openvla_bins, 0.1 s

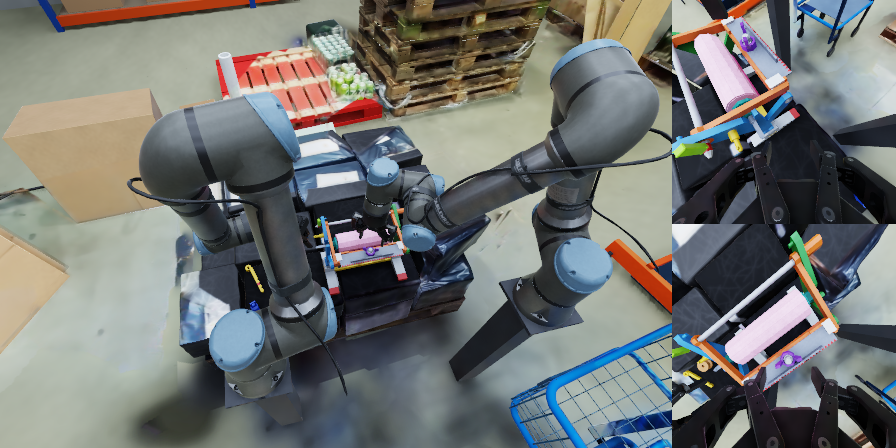R 117 51 1077, 1 59 80, 91 33 -25, 70. L -105 104 1137, 45 62 64, -36 79 -50, 62. Camera 1146, -1 -61 -79

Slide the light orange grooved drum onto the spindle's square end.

128 128 128 128 128 128 204 124 128 130 130 128 132 180
